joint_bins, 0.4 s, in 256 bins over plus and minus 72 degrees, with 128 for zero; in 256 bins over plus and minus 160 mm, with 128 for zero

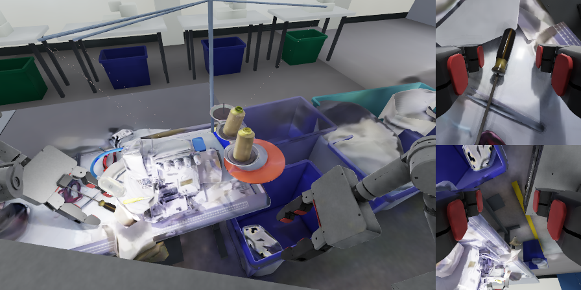R joints 136 -88 60 99 51 -119 -36, 433 -180 86, -2 37 -93, -100 -4 1, 106. L joints -133 -60 72 -40 -41 110 119, 470 499 28, -2 -62 -78, -100 7 -3, 106. Torso joints 579. Base. Head 8 45. Camera 134 7 775, 70 9 -71, 14 -99 1

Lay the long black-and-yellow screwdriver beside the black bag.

128 128 128 128 128 128 128 254 128 128 128 130 128 127 128 254 128 128 128 128 128 128
